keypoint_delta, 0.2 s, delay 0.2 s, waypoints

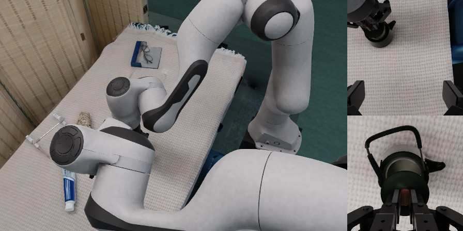R -159 914 503, 1 100 0, 97 -1 -25, 10. L -143 716 327, 13 94 32, 89 3 -46, 85. Camera 1044, -1 82 57, 100 1 0

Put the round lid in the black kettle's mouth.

R501537510509501496489501501 L500500501500500498500500498
